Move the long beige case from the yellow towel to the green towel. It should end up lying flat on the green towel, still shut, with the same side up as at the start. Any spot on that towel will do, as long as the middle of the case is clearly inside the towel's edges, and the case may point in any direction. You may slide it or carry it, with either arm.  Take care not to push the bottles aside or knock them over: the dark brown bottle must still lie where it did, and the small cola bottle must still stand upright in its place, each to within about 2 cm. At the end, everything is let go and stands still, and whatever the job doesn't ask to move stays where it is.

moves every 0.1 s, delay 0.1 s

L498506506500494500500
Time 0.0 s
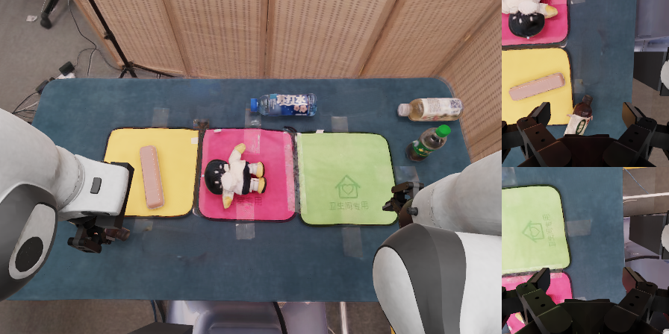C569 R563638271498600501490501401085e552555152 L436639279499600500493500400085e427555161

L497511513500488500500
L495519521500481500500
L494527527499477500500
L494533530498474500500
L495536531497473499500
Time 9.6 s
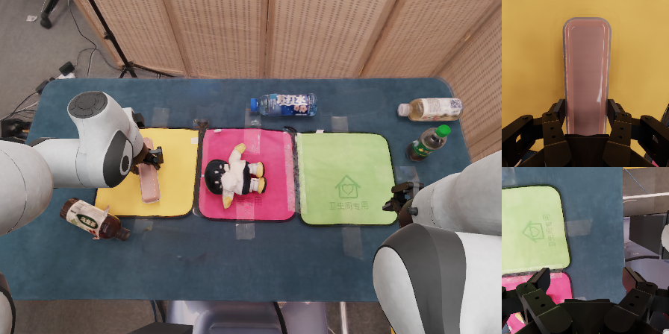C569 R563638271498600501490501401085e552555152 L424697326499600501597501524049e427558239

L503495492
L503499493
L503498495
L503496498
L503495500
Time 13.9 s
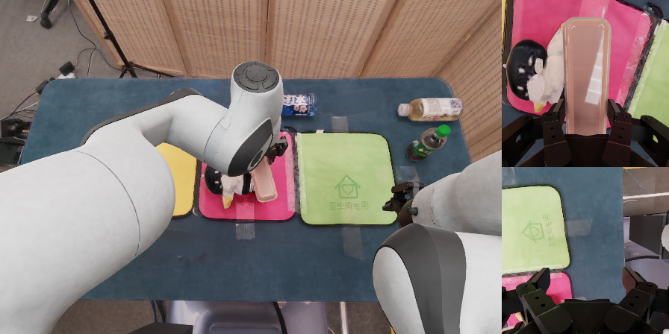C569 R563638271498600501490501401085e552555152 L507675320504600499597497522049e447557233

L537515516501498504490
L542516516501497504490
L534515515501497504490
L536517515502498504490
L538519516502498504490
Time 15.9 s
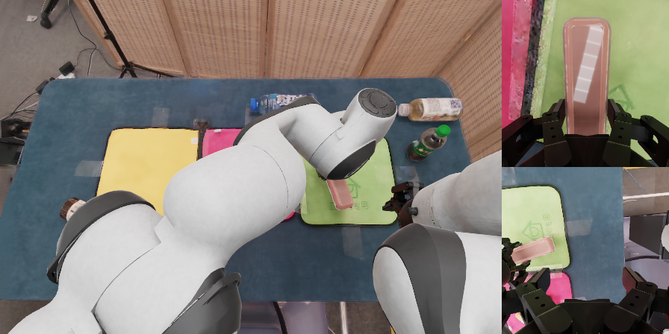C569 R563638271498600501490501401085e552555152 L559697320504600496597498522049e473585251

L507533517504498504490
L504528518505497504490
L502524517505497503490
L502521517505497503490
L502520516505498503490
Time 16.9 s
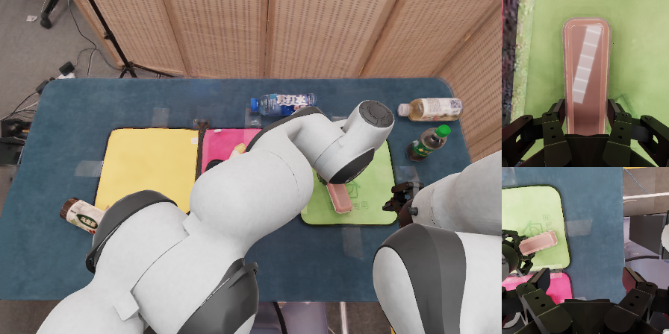C569 R563638271498600501490501401085e552555152 L560707320502600494597500522049e477593253

L502514516506498502490
L502513516506498502490
L502512516506498502490
L502512515506498502490
L502512512505498502490
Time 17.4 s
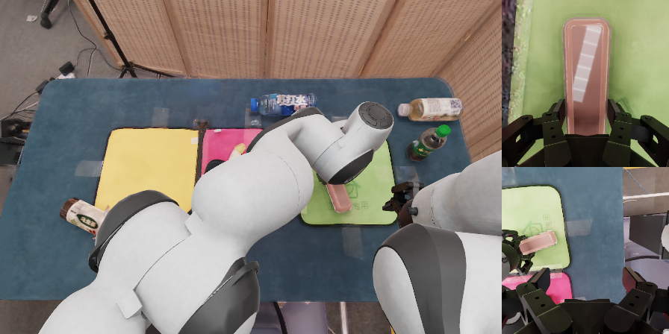C569 R563638271498600501490501401085e552555152 L560708322501600497597500523049e478594254

L502509508503498501490
L501506505
L499506503
L498506501
L497506500
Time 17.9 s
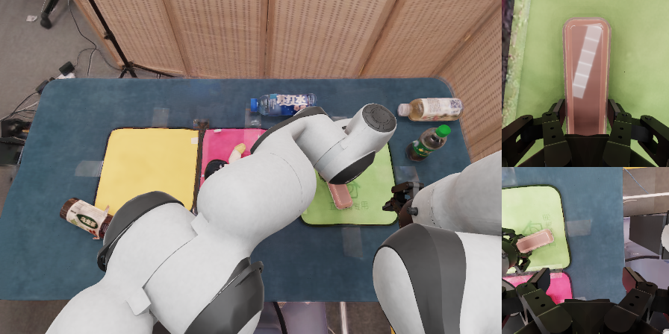C569 R563638271498600501490501401085e552555152 L561709324501600500597500525049e479596254

L497506500
L497506500500500501536
L497506500500500501536
L497506500500500500536
L498505500499500500528
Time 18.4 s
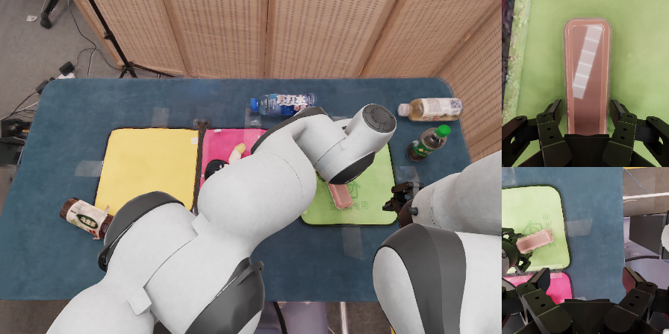C569 R563638271498600501490501401085e552555152 L561711324500600500597500525070e479596254

L499500499499500500515
L500495499
L500494499
L499495498
L498496497
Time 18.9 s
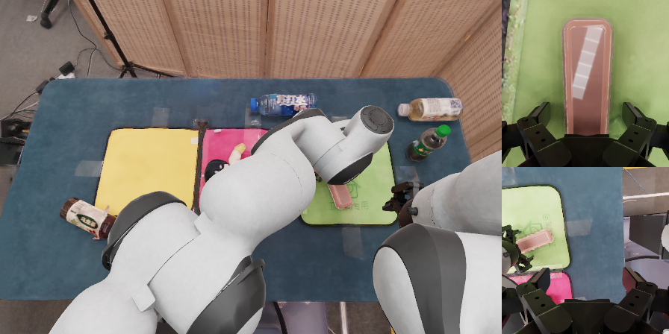C569 R563638271498600501490501401085e552555152 L561711325500600500597500525085e479597254

L498497497
L498497496
L498497496
L498497497
L499482498
L499467498
L499447499
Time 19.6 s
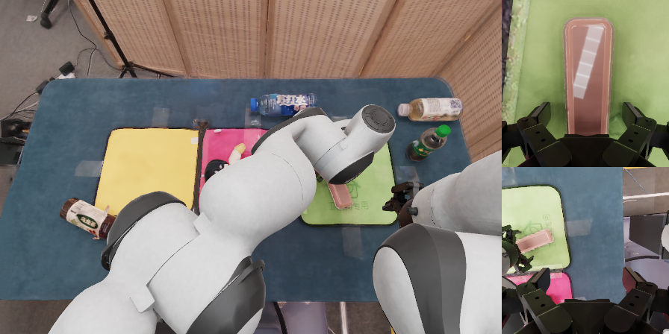C569 R563638271498600501490501401085e552555152 L561709325499600500597501525085e478595253

L499433498
L498428497
L498429496
L498453495
L499478495498501498500
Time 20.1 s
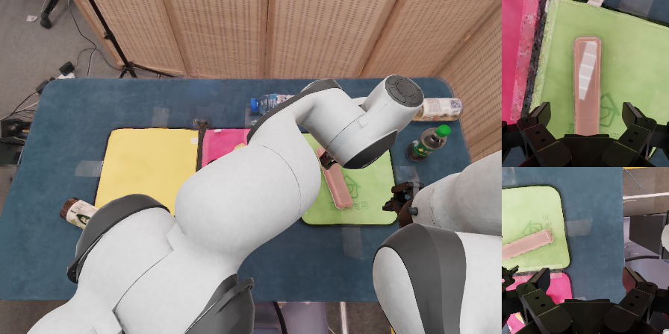C569 R563638271498600501490501401085e552555152 L561682326498600502597502525085e476586250

L500498495497501498500
L501509495497501498500
L501511495497501498500
L502509496497501497500
L502507498498501497500
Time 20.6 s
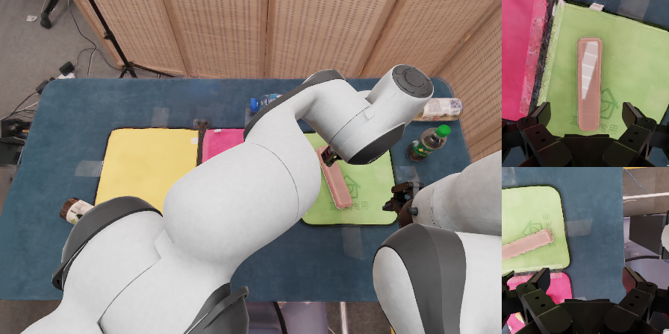C569 R563638271498600501490501401085e552555152 L560681324498600500597502525085e474583248

L503504501
L503502502
L503501502
L503500501
hold
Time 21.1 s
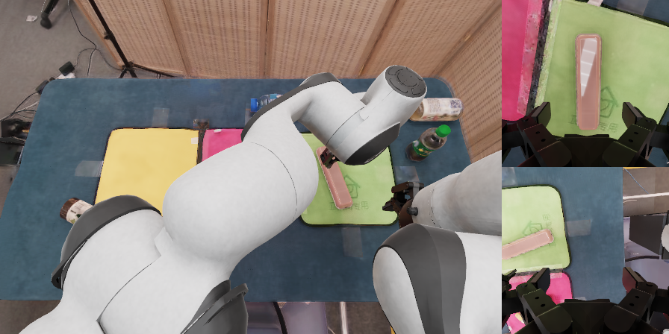C569 R563638271498600501490501401085e552555152 L561682324500600500597500524085e474583249

hold
hold
hold
hold
hold
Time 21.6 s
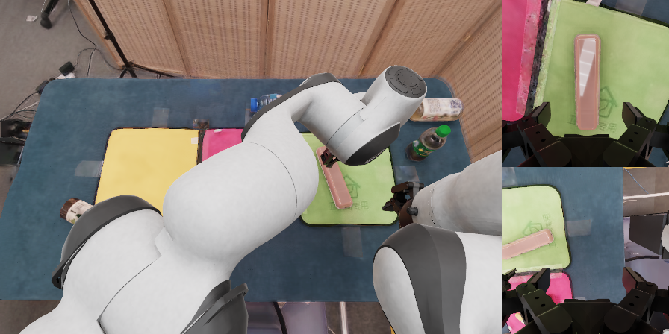C569 R563638271498600501490501401085e552555152 L561682324500600500597500524085e474583249

hold
hold
hold
hold
hold
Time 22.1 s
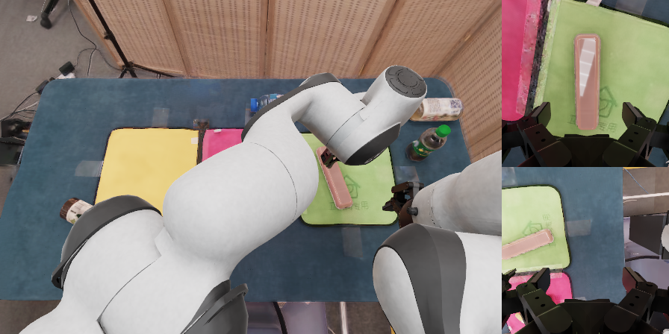C569 R563638271498600501490501401085e552555152 L561682324500600500597500524085e474583249

hold
hold
